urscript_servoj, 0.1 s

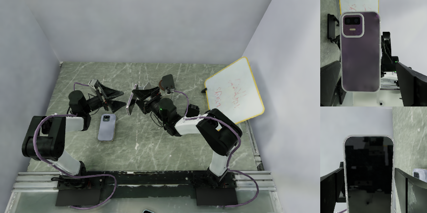R joints 44 104 44 55 6 88, 353 59 184, 79 61 -7, -3 -7 -100, 76. L joints -3 92 31 60 56 -88, 331 129 200, 52 -85 0, 0 0 100, 87. Camera -172 -12 954, 52 -4 -85, -1 -100 4
servoj([0.7695, 1.8091, 0.7759, 0.9667, 0.1131, 1.5340]) # right
rq_move(34) # right
servoj([-0.0560, 1.6127, 0.5337, 1.0542, 0.9847, -1.5416]) # left
rq_move(2) # left

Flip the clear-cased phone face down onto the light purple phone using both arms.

servoj([0.7794, 1.8353, 0.7958, 1.0372, 0.1158, 1.5651]) # right
rq_move(80) # right
servoj([-0.0560, 1.6127, 0.5337, 1.0523, 0.9847, -1.5416]) # left
rq_move(0) # left
